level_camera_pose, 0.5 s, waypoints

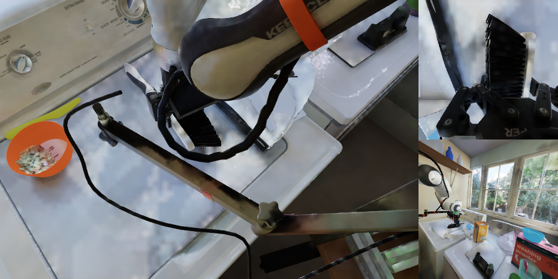R -52 499 313, -5 100 -7, -86 -8 -50, 72. Camera 533, 0 89 46, 100 0 0
R487625328495600493414492450072

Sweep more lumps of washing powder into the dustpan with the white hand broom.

R485625328491599491415487449032
